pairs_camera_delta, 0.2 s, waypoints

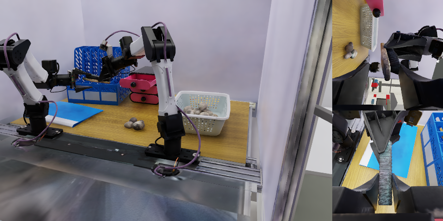R -316 -160 1193, -94 28 21, 10 -35 93, 24. L -374 -147 1199, 95 -7 30, 1 -97 -26, 59. Camera 493, 0 -93 -36

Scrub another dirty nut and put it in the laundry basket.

R: rotation rx=+0.0 ry=-0.4 rz=+0.1 grip=-24 | L: position x=+7 y=-15 z=+3 rotation rx=+4.9 ry=+0.4 rz=+0.4 grip=-1
